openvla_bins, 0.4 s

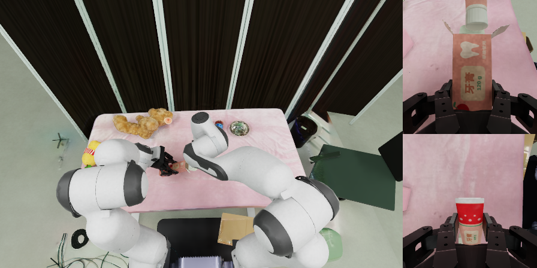R 28 124 1079, 10 57 81, 3 82 -58, 31. L -142 185 1162, 72 38 58, 3 82 -57, 43. Camera 1197, 2 -57 -82

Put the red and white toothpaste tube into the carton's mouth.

128 128 128 128 128 128 0 128 128 128 128 128 128 10
